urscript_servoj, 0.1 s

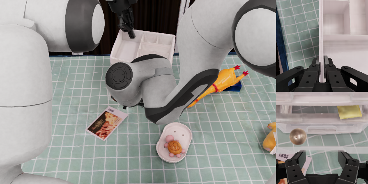R joints 15 18 22 -132 -77 152 69, 465 70 84, 50 -9 -86, -17 -98 0, 56. L joints -7 34 0 -80 -21 111 57, 696 91 226, -7 -34 -94, -98 18 1, 5. Camera -159 37 795, 69 2 -72, 4 -100 1
servoj([0.2537, 0.3225, 0.3837, -2.3119, -1.3487, 2.6483, 1.2068]) # right
rq_move(87) # right
servoj([-0.1206, 0.5867, -0.0055, -1.3950, -0.3721, 1.9325, 0.9863]) # left
rq_move(241) # left

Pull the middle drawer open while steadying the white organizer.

servoj([0.2612, 0.2713, 0.4172, -2.3791, -1.2805, 2.6506, 1.1934]) # right
rq_move(0) # right
rq_move(255) # left
